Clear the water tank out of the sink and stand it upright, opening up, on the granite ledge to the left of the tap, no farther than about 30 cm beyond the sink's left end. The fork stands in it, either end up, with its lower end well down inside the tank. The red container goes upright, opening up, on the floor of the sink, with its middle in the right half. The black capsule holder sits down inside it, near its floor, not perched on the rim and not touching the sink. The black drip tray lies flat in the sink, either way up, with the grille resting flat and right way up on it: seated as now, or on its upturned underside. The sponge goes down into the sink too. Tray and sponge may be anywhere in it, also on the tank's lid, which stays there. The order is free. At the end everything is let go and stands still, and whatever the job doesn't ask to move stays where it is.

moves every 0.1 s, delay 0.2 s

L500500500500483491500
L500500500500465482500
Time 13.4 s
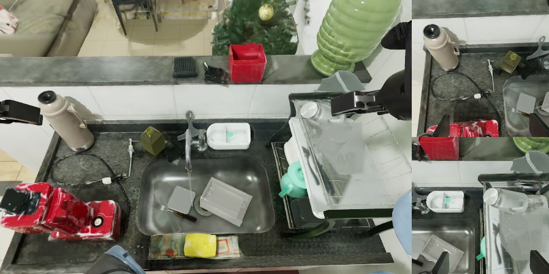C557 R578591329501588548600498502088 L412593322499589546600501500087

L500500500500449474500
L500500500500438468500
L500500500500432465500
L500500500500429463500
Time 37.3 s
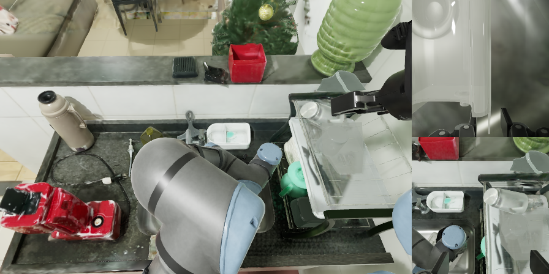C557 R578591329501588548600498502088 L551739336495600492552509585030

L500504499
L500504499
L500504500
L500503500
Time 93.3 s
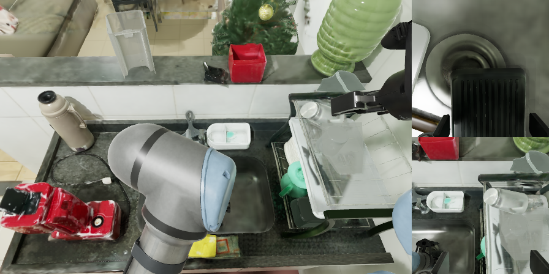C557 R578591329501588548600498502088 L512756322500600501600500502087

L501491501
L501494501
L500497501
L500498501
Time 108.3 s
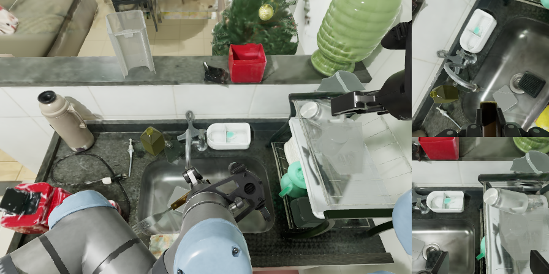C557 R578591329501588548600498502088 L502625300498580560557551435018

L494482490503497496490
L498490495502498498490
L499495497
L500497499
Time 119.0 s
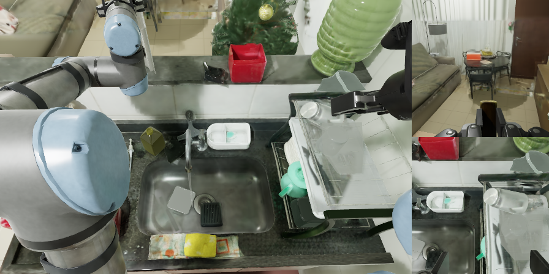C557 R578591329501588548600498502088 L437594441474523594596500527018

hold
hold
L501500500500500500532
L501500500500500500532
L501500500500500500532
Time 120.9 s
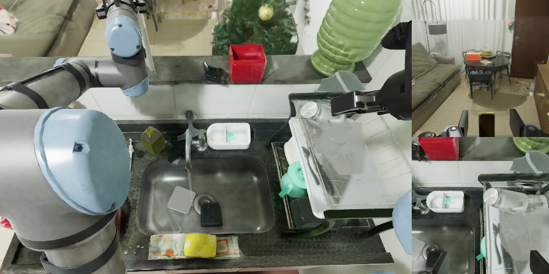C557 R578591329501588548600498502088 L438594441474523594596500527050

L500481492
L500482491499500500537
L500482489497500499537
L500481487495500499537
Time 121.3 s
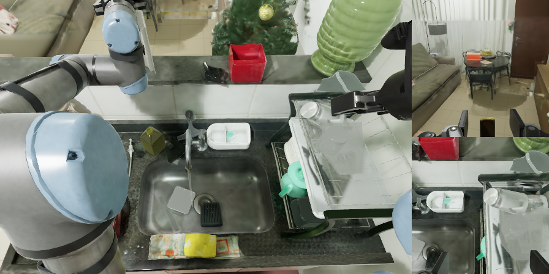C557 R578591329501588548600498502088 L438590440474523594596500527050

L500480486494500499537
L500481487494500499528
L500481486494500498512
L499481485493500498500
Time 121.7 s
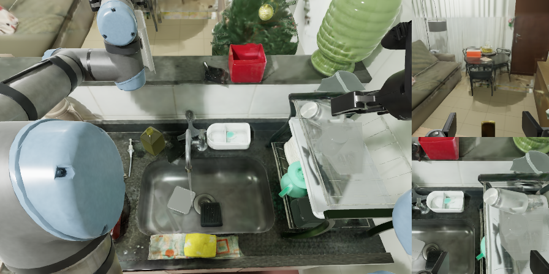C557 R578591329501588548600498502088 L438586437474527593596500527087

L499480483492500497500
L499479482491500497500
L499480483491500497500
L499484487493500498500
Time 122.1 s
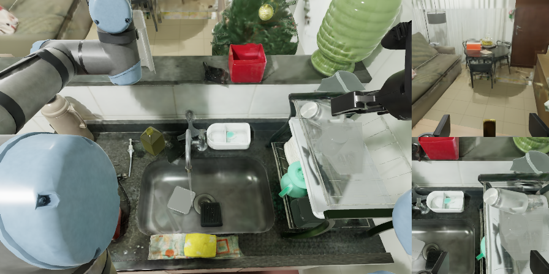C557 R578591329501588548600498502088 L438583433475534591596500527087

L499488491496500499500
L499491494
L499494497
L499495498
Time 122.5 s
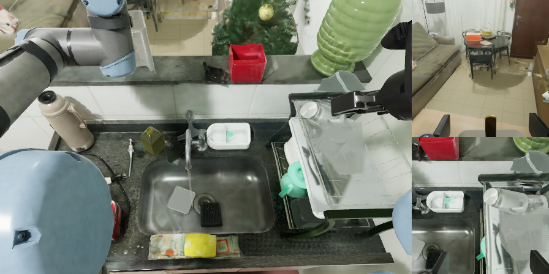C557 R578591329501588548600498502088 L438580430475539589596500527087

L499496499
L499496499
L500497499
hold
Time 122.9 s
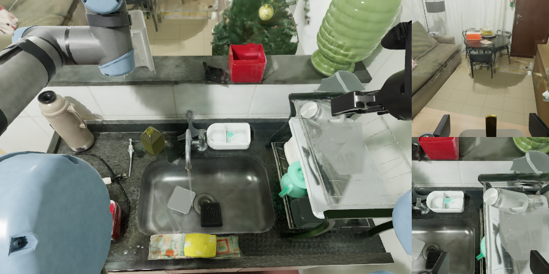C557 R578591329501588548600498502088 L438579430475539589596500527087

hold
hold
hold
hold
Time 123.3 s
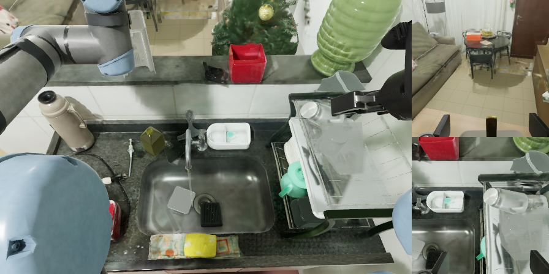C557 R578591329501588548600498502088 L438578430475539589596500527087

L497500499499500499500
L489499493498499497500
L476497484496497495500
L461496471493494491500
L447496456490491487500
L436496440488489483500
L429498423486486478500
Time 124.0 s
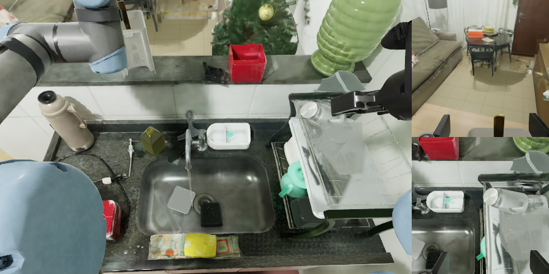C557 R578591329501588548600498502088 L432577426475543586595496530087

L427501406485483474500
L429505391484480471500
L448506411488483477500
L455509402488481474500
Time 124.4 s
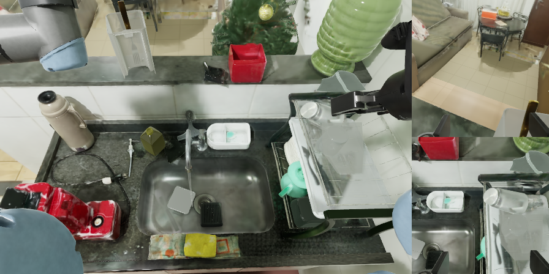C557 R578591329501588548600498502088 L414576407474558578589483542087

L464514393488479472500
L471519379487476468500
L481517402490480474500
L490520397490478472500
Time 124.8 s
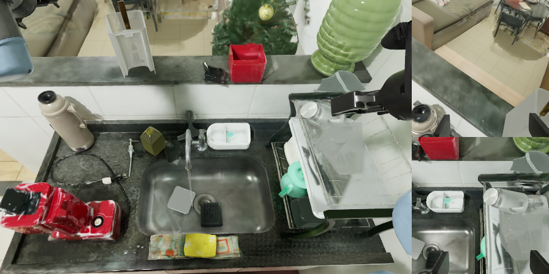C557 R578591329501588548600498502088 L403578382476570567576470558087

L501523395490477471500
L510527390490474468500
L519530390491473467500
L526531397492472468500
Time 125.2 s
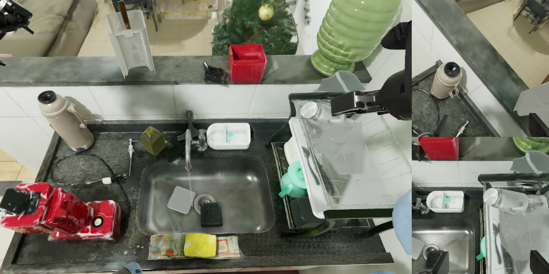C557 R578591329501588548600498502088 L401582357483581557555460573087

L530530410493474470500
L531528425495477474500
L528524442496481478500
L522518459497486484500
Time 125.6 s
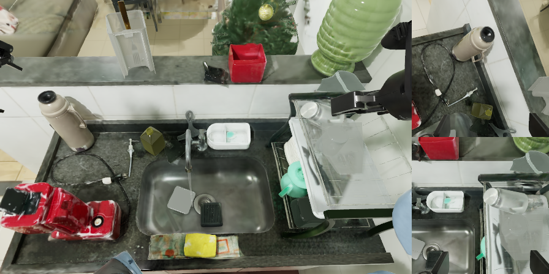C557 R578591329501588548600498502088 L407589333493587549526455585087

L515512474498491489500
L509508485499494494500
L505505493499497496500
L503503497
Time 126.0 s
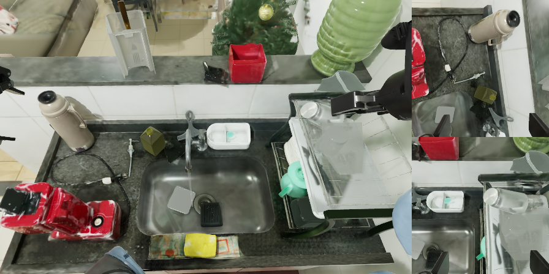C557 R578591329501588548600498502088 L412592323499589546511454588087

L501503499
L501502499
hold
hold
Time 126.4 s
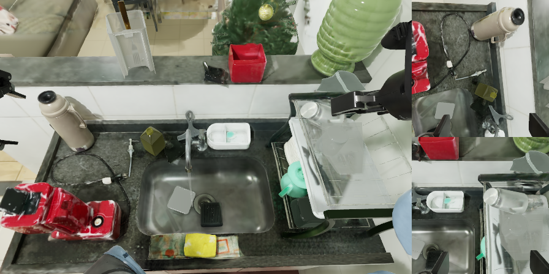C557 R578591329501588548600498502088 L412593323499589546509454588087

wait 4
R498499503500499500500
R494496511498496498500
R486492524496491496500
R476487540494485493500
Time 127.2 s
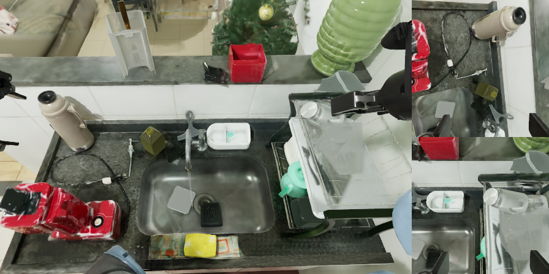C557 R578591329501588548600498502088 L412593322500589546508454589087

R465486557491479491500
R454487574489473489500
R444492590486468488500
R434501603485464487500
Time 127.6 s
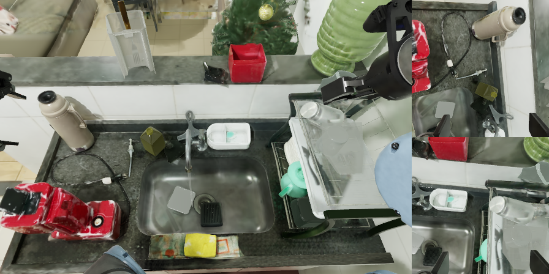C557 R572588339500590543598492516088 L412593322500589546509454589087

R426513614483461487500
R441514590487469490500
R436526594486467491500
R432539596486465491500
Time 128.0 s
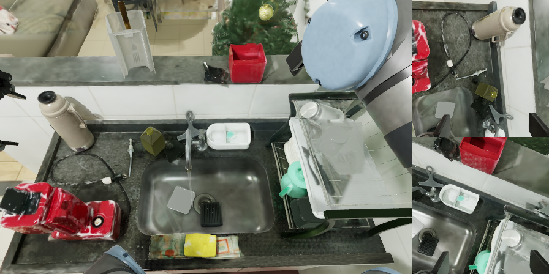C557 R556588364499595531588486545088 L412593322500589546509454589087

R445535576489472493500
R438548582488470493500
R435560583487468494500
R430573586486466494500
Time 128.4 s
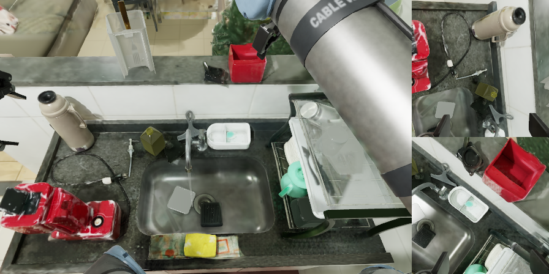C557 R542595384499598521573486567088 L412593322500589546509454589087

R444561567489472496500
R445568562489473497500
R449569555489474497500
R451571550490475498500
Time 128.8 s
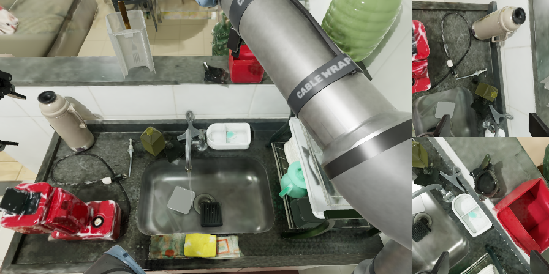C557 R527610403499599511553491584088 L412593322500589546509454589087

R457566543491478498500
R467553532493483499500
R478536520495489499500
R487522511497494500500
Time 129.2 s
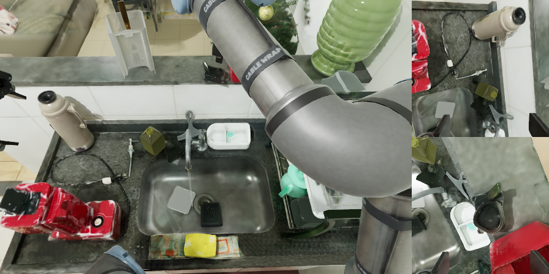C557 R516626414500600503535498594088 L412593322500589546509454589087

R493512506498497500500
R496506503
R498503501
R499502500
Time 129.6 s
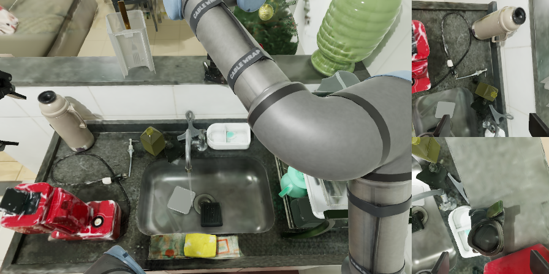C557 R513631417500600500531500595088 L412593322500589546509454589087

hold
hold
hold
hold
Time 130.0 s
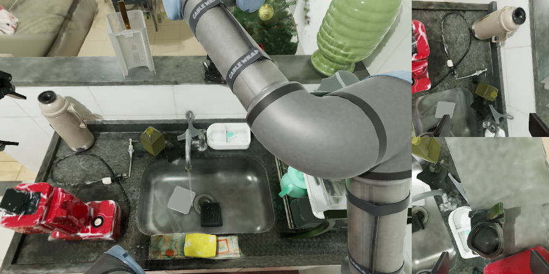C557 R513631417500600500530500595088 L412593322500589546509454589087

hold
R500505500500500500489
R499510500500500500489
R499513500500501500489
R499513500
R499514500500501500495
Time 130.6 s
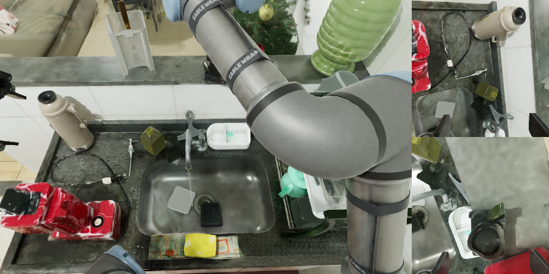C557 R513633417500600500530501595082 L412593322500589546509454589087

R499513500
R499513500
R499512500
R499511500
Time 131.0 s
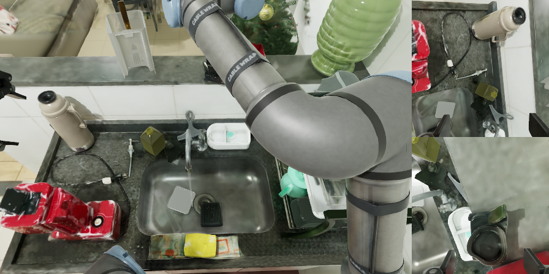C557 R513636417500600499531501595077 L412593322500589546509454589087

R499509500
R500509500
R500508500
R500507500
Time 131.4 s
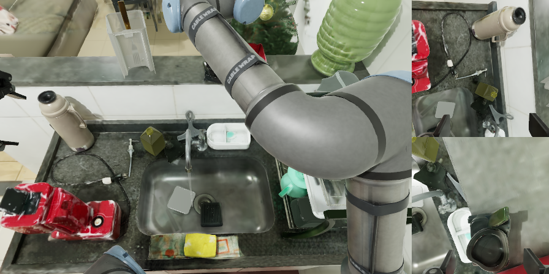C557 R513639417500600499531501595077 L412593322500589546509454589087

R500507500
R500506501
R500505501
R500505501
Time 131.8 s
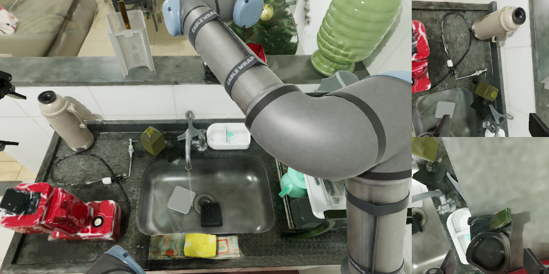C557 R513641417500600499531501595077 L412593322500589546509454589087

R500505501
R500505500
R500504500
R500504500
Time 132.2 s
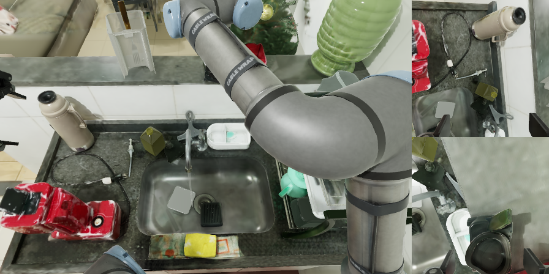C557 R513642417500600499531501595077 L412593322500589546509454589087

R500504500
R500504500
R500504501
R500504501
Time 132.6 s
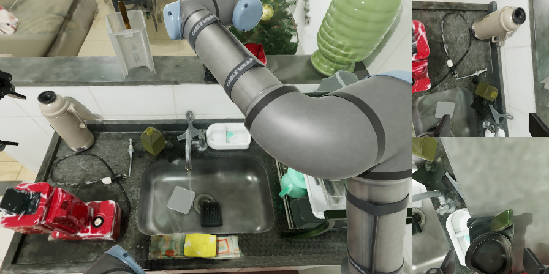C557 R513643417500600499531501595077 L412593322500589546509454589087

R500504501
R500504500
R500503500
R500502500
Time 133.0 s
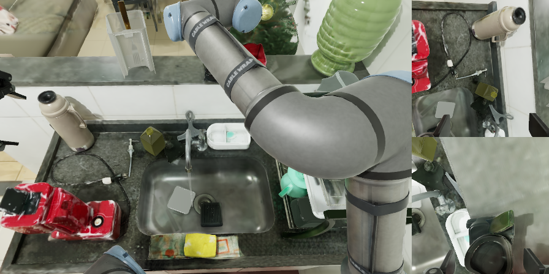C557 R513644417500600499531501595077 L412593322500589546509454589087

hold
hold
hold
hold
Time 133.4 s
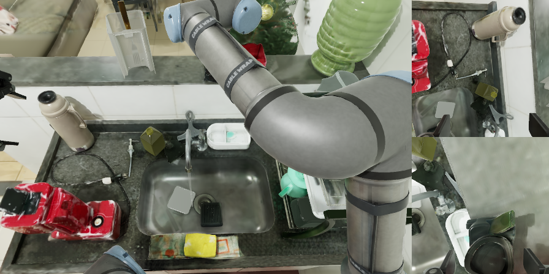C557 R513645417500600499531501595077 L412593322500589546509454589087

R500500500500501500460
R500500500500501500460
R500500500500501500460
hold
R500500500500500500460
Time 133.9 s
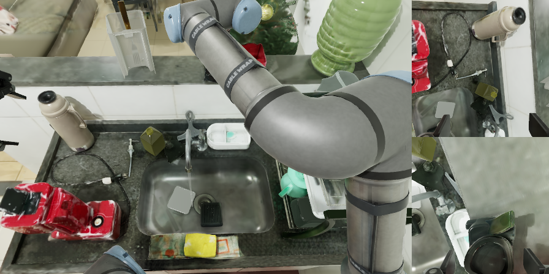C557 R513645417500600499532501595068 L412593322500589546509454589087

R500500500500500500460
R500500500500500500460
R500500500500500500460
hold
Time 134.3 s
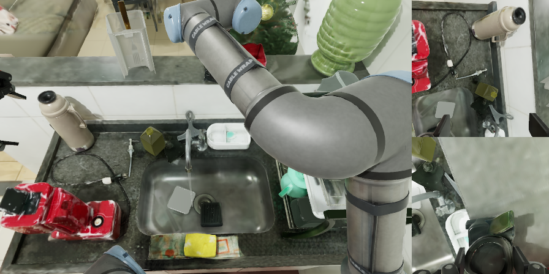C557 R513645417500600500532500595056 L412593322500589546509454589087

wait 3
R500494500
R500488500
R500482500500501500490
R500478500501502500490
R500476499501505501490
R500474499502508501490
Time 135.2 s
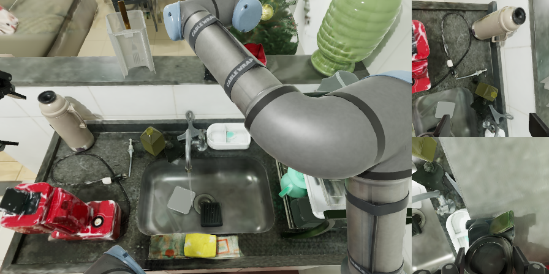C557 R513642417500600499532501595056 L412593322500589546509454589087

R500472498502511502490
R500475498502510502490
R500475497502513502490
R501475497502515503490
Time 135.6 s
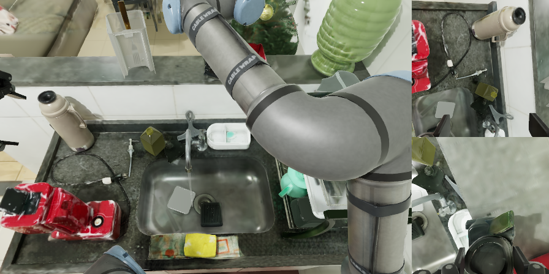C557 R512637416499600500539500592056 L412593322500589546509454589087

R501474497503517503490
R501478497502515503490
R501477497503515503490
R501477497503516503490
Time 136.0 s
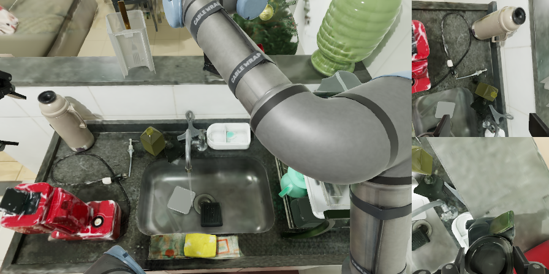C557 R512632416497600502549500587056 L412593322500589546509454589087

R501476496503518503490
R501479497502515503490
R501479497502516503490
R501478496503516503490
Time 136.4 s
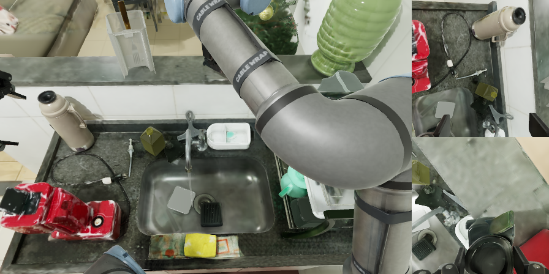C557 R512627415495600505560499580056 L412593322500589546509454589087

R501476496503518503490
R501479497503515503490
R501478497503516503490
R500478496503516503490
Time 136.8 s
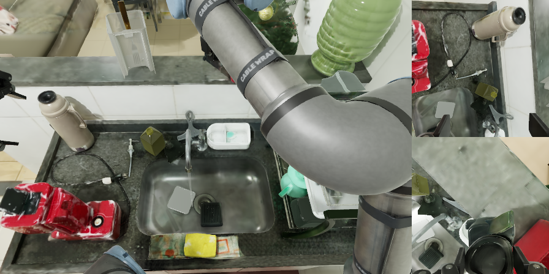C557 R512622414494600507571499571056 L412593322500589546509454589087

R500476496503518503490
R500479497502515503490
R501484498502511502490
R501489499501506501490
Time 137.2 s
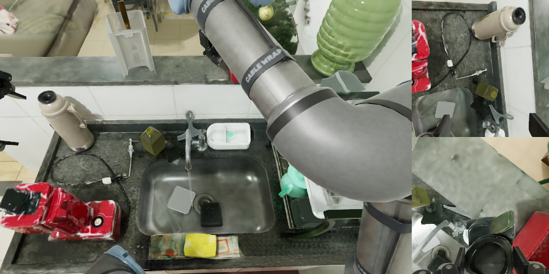C557 R512618413493599510580500560056 L412593322500589546509454589087

R501493499501503501490
R500495500
R500496500
R500497500
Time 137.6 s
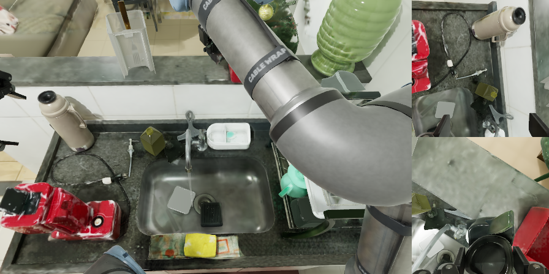C557 R512616413492599511583500556056 L412593322500589546509454589087

hold
hold
hold
hold
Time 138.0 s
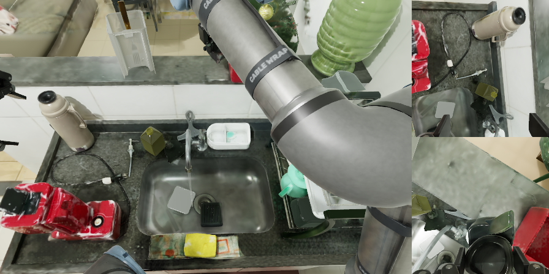C557 R512615413492599512583500556056 L412593322500589546509454589087

hold
R506501502500503500490
R522502507502512500490
R544502512505524501490
R566502517508536501490
R581502518510544502490
R583501516510545503490
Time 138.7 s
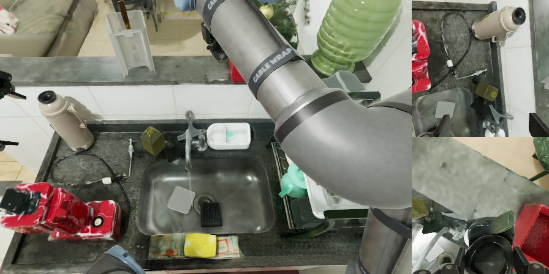C557 R519615415493599515589499546056 L412593322500589546509454589087

R571501512508538503490
R550501508506527503490
R531500504504516502490
R517500502502509501490
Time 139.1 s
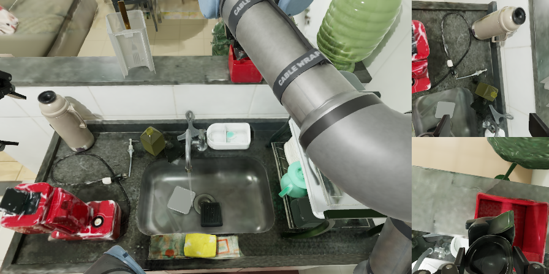C557 R537616418498597524599499513056 L412593322500589546509454589087

R509500501501504500490
R505500501
R503500500
hold
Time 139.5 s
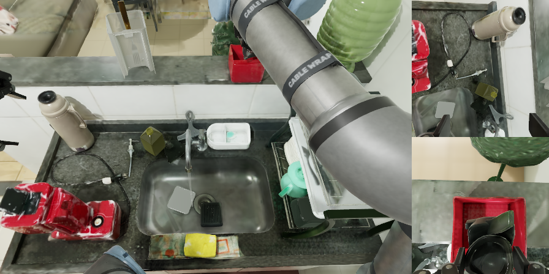C557 R540616419498597526600500506056 L412593322500589546509454589087

hold
hold
hold
hold
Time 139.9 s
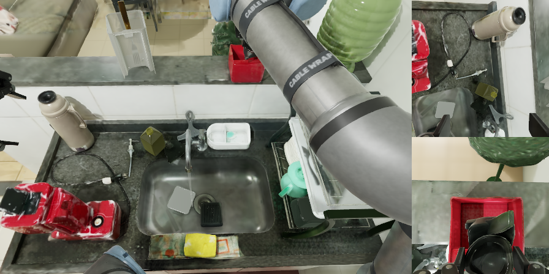C557 R541616419499597526600500505056 L412593322500589546509454589087

R499503505504500500490
R499507510509500501490
R498510515513500501490
R498512518515500501490
R498513520517500501490
R498513520517501501490
R498513520518501501490
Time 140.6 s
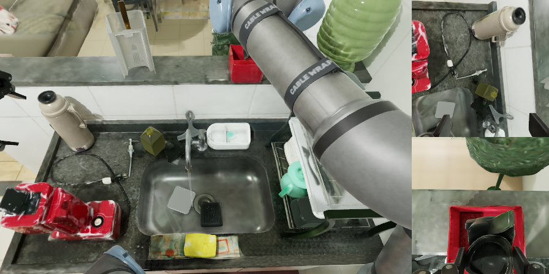C557 R541618423498593536600500505056 L412593322500589546509454589087

R498513520518501501490
R498514515521501501490
R498515510524500501490
R499515504527500501490
